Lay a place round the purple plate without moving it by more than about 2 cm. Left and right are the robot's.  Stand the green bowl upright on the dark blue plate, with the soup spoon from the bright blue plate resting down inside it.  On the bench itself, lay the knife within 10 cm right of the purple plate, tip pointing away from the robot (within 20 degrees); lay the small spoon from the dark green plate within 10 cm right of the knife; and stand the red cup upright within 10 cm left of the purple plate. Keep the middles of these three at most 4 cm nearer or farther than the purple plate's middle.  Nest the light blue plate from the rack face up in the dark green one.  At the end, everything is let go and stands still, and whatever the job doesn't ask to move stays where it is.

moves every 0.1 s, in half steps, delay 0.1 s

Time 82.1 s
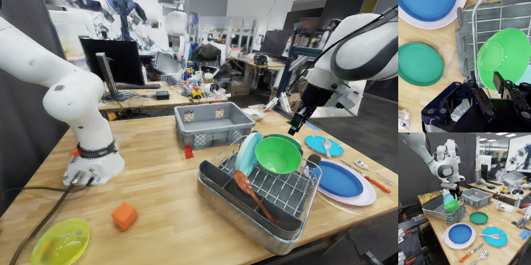C533 R588577376488599504426494434036e639444288

R502496496
R502496496
R502496496
R502496496
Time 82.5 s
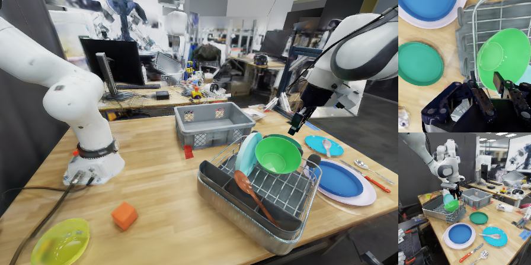C533 R588577376488599504426494433036e639444288

R502496496
R502496496
R502496496
R502498496
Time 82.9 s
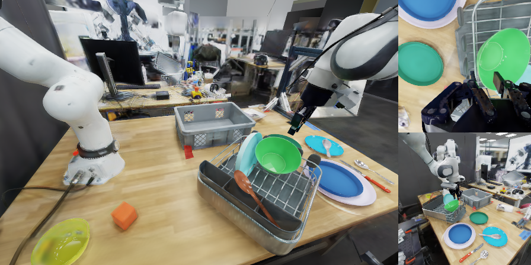C533 R588577376488599504426493433036e639444288

R502498496
R502500496
R502502496
hold
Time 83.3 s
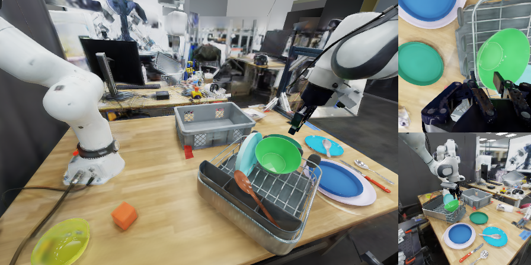C533 R588577376488599504426493433036e639444288

hold
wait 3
R498524504
R498548505500496500500
R494568508
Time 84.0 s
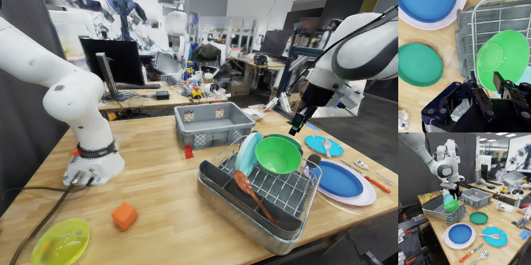C533 R588578375488599503426493433036e639445289

R492582514503494499500
R490588517
R489588519
R491566520
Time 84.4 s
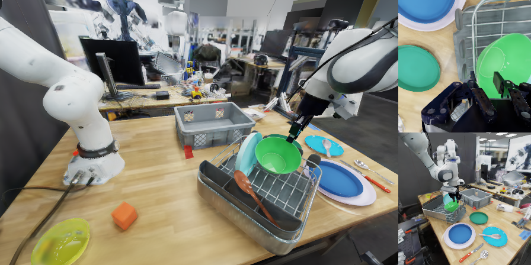C533 R588587374487599503427493432036e638447293

R491544520
R492524523
R493514525
R494512523
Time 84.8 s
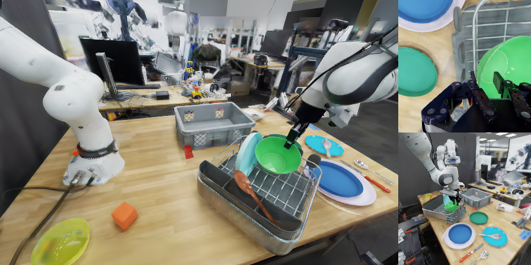C533 R587591374487599502428492431036e638450296

R495512522
R494514517503502499464
R495512511500502500464
R497510507500502500468
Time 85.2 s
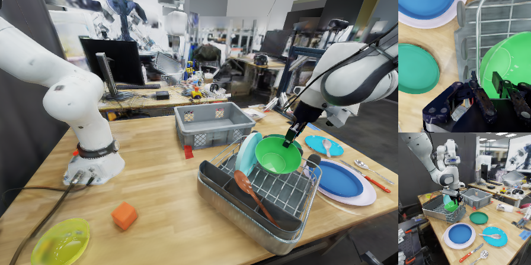C533 R587592376488599504428494431023e637451297

R498504504500500500477
R499500502500500500486
R501496498500500500495
R501496498
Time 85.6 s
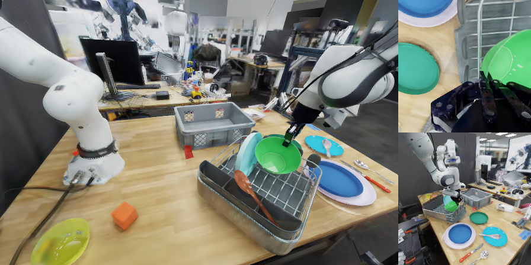C533 R586593377488599504428494431004e637451298

R501496498
R501496498
R501496498
R501496498
R501496498
R501496498
R511482490
R519468482
R527448475
R533432471
R533406467
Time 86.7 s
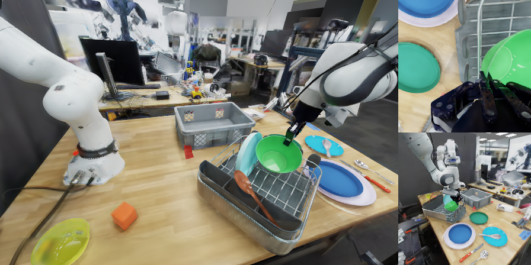C533 R588590377488599505427495431004e638449295

R531386466
R525388465
R520396465
R516432465
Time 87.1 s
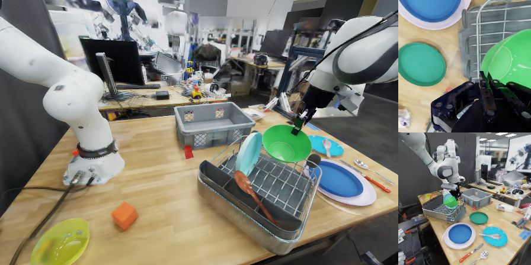C533 R590574376489599506427495432004e639443286

R512464468
R509488471
R507500475495496502496
R505502478497496503496
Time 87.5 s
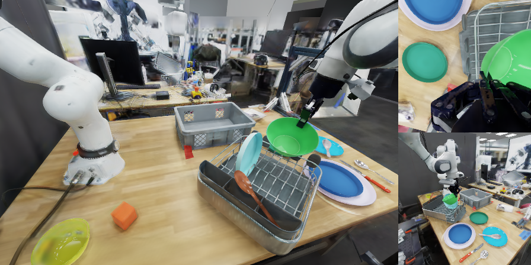C533 R591570374489599505427496432004e640441281

R505498485
R504496491
R502494495
R499494497
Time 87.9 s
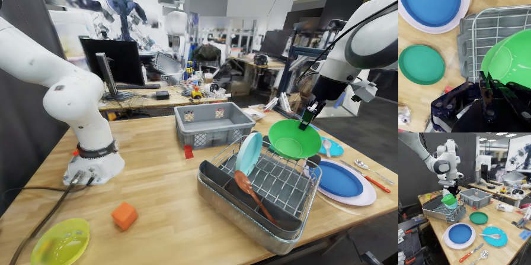C533 R592570372488599504428494431004e640440280

hold
hold
hold
hold
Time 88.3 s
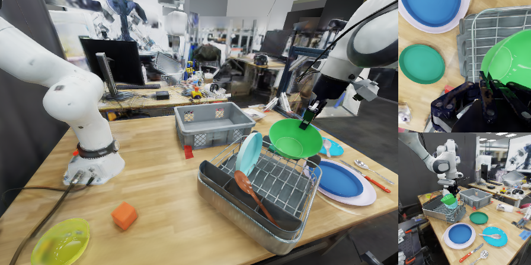C533 R592570372488599504428494431004e641440279

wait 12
R526496505497502503496
R553490509494502504496
R581488515492500503496
R598486516492498503496
R601484515491498505496
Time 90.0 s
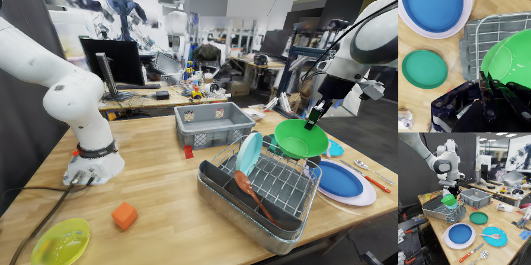C533 R601570373487599500427490433004e642440279

R573484509494496504496
R571490508496496505496
R573494505496496505496
R583500505493496506496
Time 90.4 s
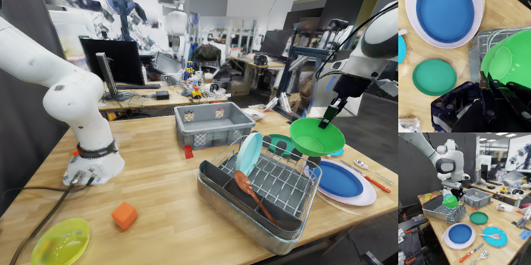C533 R613570374484599497427486433004e645440280

R571500504494496504496
R574504507494496504496
R575510508493496506496
R584516509492498507496
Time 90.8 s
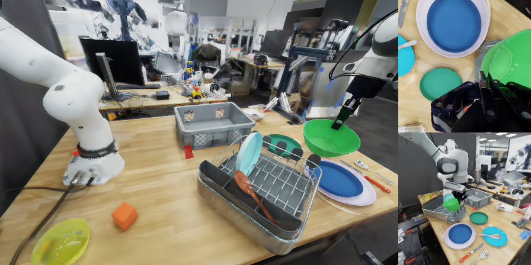C533 R625571374483598493428483433004e648440281

R569516512493498506496
R570524514493498506496
R570530514492496507496
R577536515490496507496
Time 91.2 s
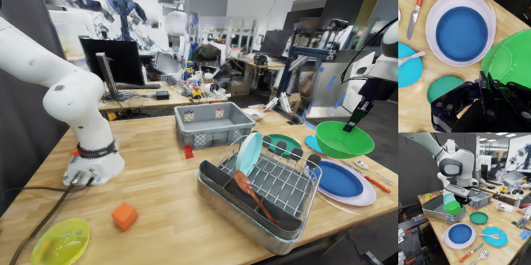C533 R637573374481598489428478434004e651441283

R564530514492498507496
R561542517492498507496
R556554517492496507496
R559566516490496508496
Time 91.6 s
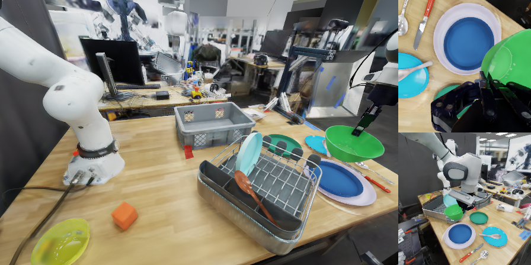C533 R647579375478596485428474435004e655444289

R548558515490496507496
R536568517490498507496
R526578516493498506496
R519590515493496506496
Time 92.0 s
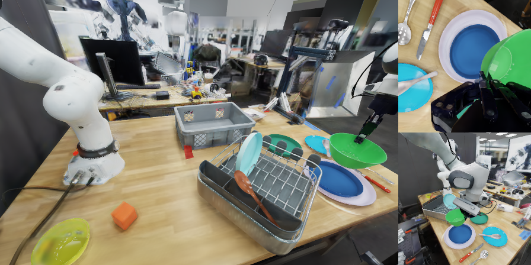C533 R653588375475595480429468437004e659449297

R515576516494496504496
R516580518496498505496
R514578522496498505496
R514574522
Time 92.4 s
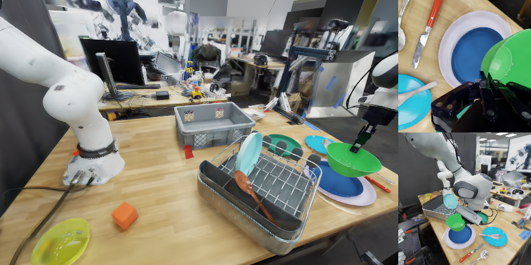C533 R654599374473593475430463439004e661456304

R512562521
R511554520501498503496
R510546518
R510540518
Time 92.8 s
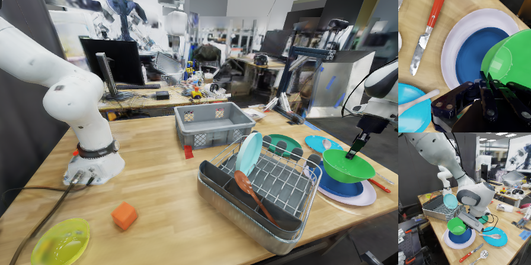C533 R655607375472592473431461439004e663461309

R509532515
R509528515
R507526514
R507526514
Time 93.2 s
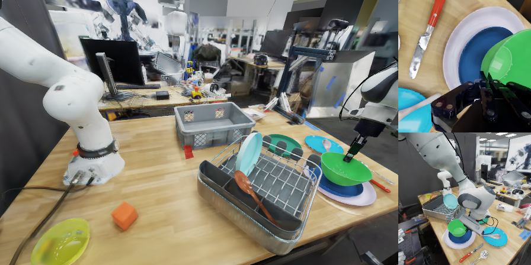C533 R655611375471592473431460439004e664464311

R507526514
R508526512
R508520512
R508514512
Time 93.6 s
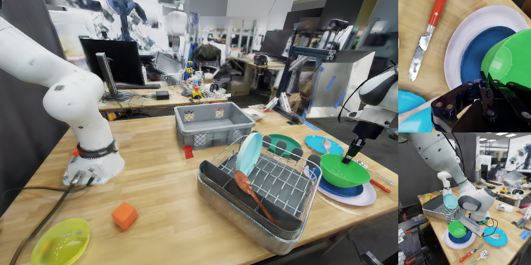C533 R655614375471592473431460439004e664465313

R507510514
R507506514
R507506510
R504504506
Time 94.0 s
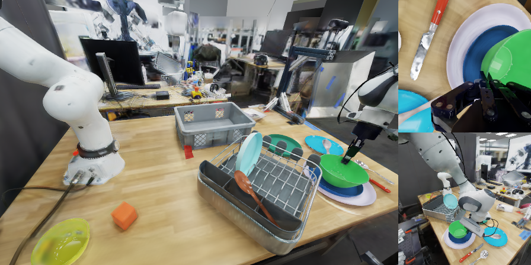C533 R655614377471592474431461438004e664466313

R504504502
hold
hold
hold
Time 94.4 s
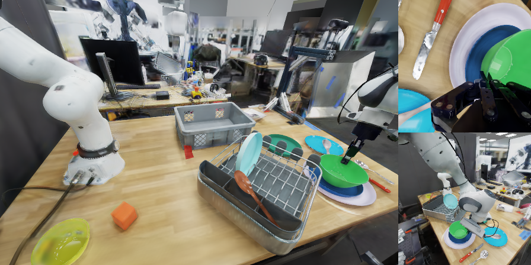C533 R656615377472592474431462438004e665467313

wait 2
R498498499498500499531
R498498499498500499531
R498498499498500499528
R498500499498500499519
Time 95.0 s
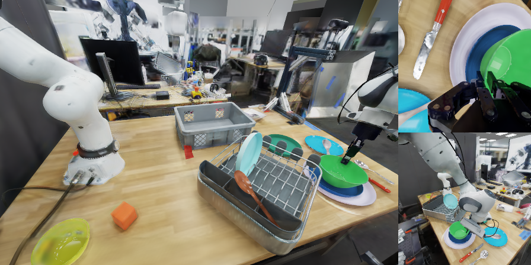C533 R656615377472592475431462438023e665467313

R499500497498500499511
hold
hold
hold
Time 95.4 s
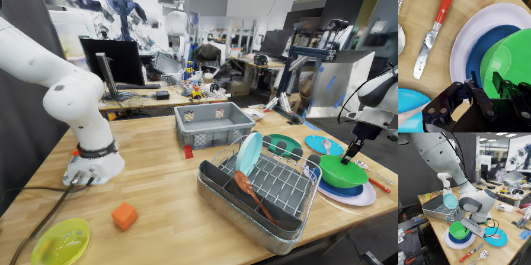C533 R656615377472592474431462438034e665467313

hold
hold
hold
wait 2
R508476506
